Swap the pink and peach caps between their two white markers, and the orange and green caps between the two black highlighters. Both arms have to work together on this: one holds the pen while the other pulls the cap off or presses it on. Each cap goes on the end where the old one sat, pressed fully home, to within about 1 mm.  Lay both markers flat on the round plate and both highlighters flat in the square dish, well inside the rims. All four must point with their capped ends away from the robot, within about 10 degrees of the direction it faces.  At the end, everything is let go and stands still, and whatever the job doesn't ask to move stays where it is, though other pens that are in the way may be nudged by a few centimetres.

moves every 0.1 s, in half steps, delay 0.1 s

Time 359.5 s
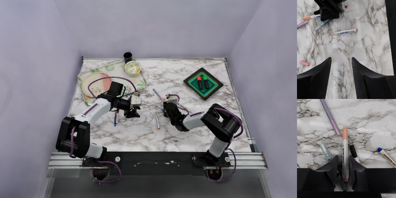C560 R537737375485550585598499518021 L496714354585553500500500400045

R504504496496500496485
R504504496496500496488
R504504496496500496488
R504504496496500496488
R504500496
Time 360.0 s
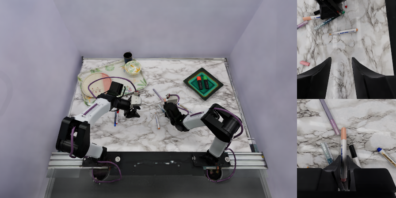C560 R537737375485550585598499518013 L496714354585553500500500400045

R504496494
R504484496
R504472496
R504448496
R498426500
R490400505502498502490
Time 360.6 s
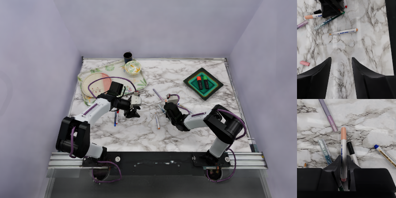C560 R539737373487554583598496518013 L496714354585553500500500400045

R481378513507496508490
R471370518511490513490
R469376514511482513490
R469398508511472513490
R466416503511460509490
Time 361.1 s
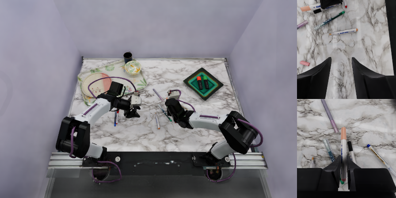C560 R539725370483557580597495524013 L496714354585553500500500400045

R464426501511452511490
R462436497513444511490
R463446489513440511490
R461452485513436511490
R457448487515434513490
